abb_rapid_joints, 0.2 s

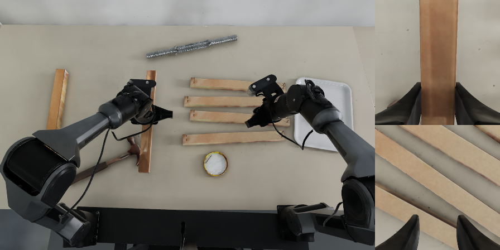R joints 10 88 -50 13 44 -28, 297 -224 115, 20 16 -97, 48 -87 -4, 37. L joints -34 101 -61 9 44 -37, 309 125 77, 18 1 -98, -4 -100 -2, 30. Camera 1 4 851, 34 -1 -94, -2 -100 0
T_ROB_R: MoveAbsJ [9.7,87.8,-50.2,13.3,43.6,-28.0], vmax, fine, tool0;
T_ROB_R: g_MoveTo 36.8;
T_ROB_L: MoveAbsJ [-34.4,101.5,-61.2,8.6,44.0,-37.4], vmax, fine, tool0;
T_ROB_L: g_MoveTo 30.3;

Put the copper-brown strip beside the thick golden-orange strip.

T_ROB_R: MoveAbsJ [15.6,88.4,-51.4,15.4,45.0,-32.0], vmax, fine, tool0;
T_ROB_R: g_MoveTo 35.6;
T_ROB_L: MoveAbsJ [-30.4,98.8,-60.6,7.2,45.2,-32.7], vmax, fine, tool0;
T_ROB_L: g_MoveTo 14.7;
